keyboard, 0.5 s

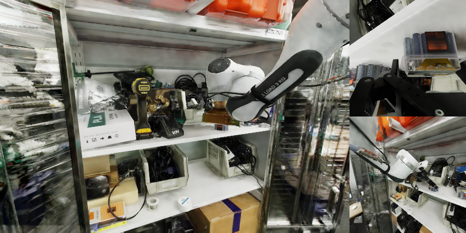R 219 189 769, 25 69 68, -94 0 35, 80. Camera 541, 0 21 98, 100 -1 0

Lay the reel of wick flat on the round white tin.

> d39 r55 s20 k2 e10 j4 x1
